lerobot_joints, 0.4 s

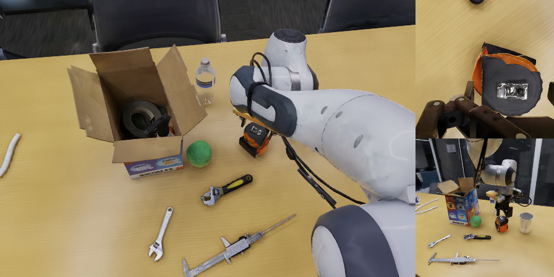R joints 1 44 2 -85 3 121 35, 679 52 77, -15 9 -98, 56 83 -1, 88. Camera 259 229 866, 46 -3 -89, -7 -100 0
{"j1.pos": 0.7, "j2.pos": 44.1, "j3.pos": 2.3, "j4.pos": -84.6, "j5.pos": 3.0, "j6.pos": 121.3, "j7.pos": 34.8, "grip.pos": 100}

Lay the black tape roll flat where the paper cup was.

{"j1.pos": 1.8, "j2.pos": 37.1, "j3.pos": 1.7, "j4.pos": -81.4, "j5.pos": 4.5, "j6.pos": 113.6, "j7.pos": 46.3, "grip.pos": 100}
